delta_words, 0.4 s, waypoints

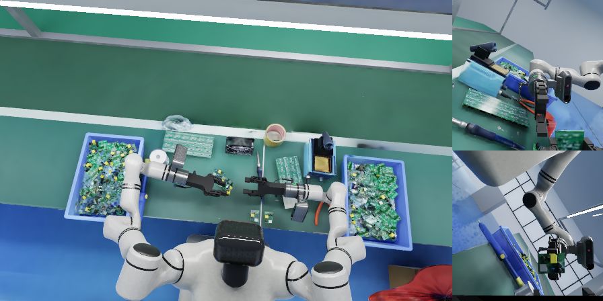R 92 1014 191, -100 0 10, 5 -87 49, 59. L 1 996 177, 95 23 -22, -8 -50 -86, 35. Camera 1166, 1 95 31, 100 -1 0

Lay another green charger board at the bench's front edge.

R left 36 up 11 near 21 tipnear 1 tipright 1 close 1 L right 0 close 35
